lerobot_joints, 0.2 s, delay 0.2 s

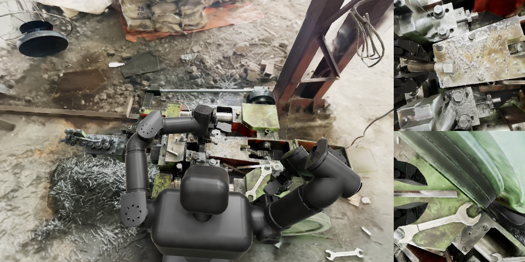R joints 4 -160 31 -142 -14 -16 17, 222 -359 64, 0 1 -100, 76 66 0, 32. L joints -106 12 -108 -88 35 54 -60, 496 -11 55, 4 -5 -100, -96 26 -5, 21. Camera -179 20 1173, 55 2 -84, 6 -100 1
{"right_j1.pos": 4.0, "right_j2.pos": -159.5, "right_j3.pos": 31.2, "right_j4.pos": -141.8, "right_j5.pos": -13.9, "right_j6.pos": -16.2, "right_j7.pos": 17.3, "right_grip.pos": 34, "left_j1.pos": -106.4, "left_j2.pos": 11.8, "left_j3.pos": -107.5, "left_j4.pos": -88.1, "left_j5.pos": 35.1, "left_j6.pos": 54.4, "left_j7.pos": -60.1, "left_grip.pos": 23}

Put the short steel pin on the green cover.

{"right_j1.pos": 4.0, "right_j2.pos": -159.5, "right_j3.pos": 31.2, "right_j4.pos": -141.8, "right_j5.pos": -13.9, "right_j6.pos": -16.2, "right_j7.pos": 17.3, "right_grip.pos": 35, "left_j1.pos": -100.3, "left_j2.pos": 5.7, "left_j3.pos": -104.5, "left_j4.pos": -82.7, "left_j5.pos": 31.2, "left_j6.pos": 57.2, "left_j7.pos": -60.5, "left_grip.pos": 0}
